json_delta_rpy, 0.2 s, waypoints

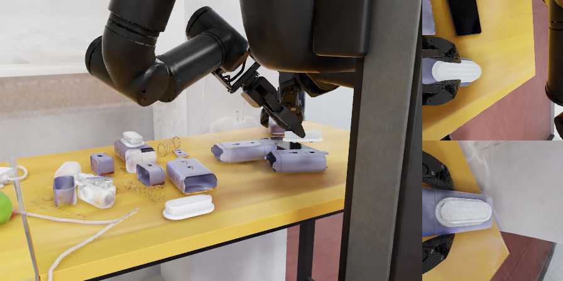R 515 -335 16, 61 -37 -70, -52 -86 0, 74. L 194 -138 84, -36 -61 -70, -92 36 16, 28. Camera -528 491 309, 85 -46 -25, -48 -88 0

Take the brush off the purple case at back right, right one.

{"right": {"position": {"x": 0.0, "y": 0.1, "z": 0.0}, "grip": 0.58}, "left": {"position": {"x": -3.4, "y": 27.4, "z": 8.0}, "rotation": {"roll": -2.0, "pitch": -7.4, "yaw": 4.4}, "grip": 0.15}}
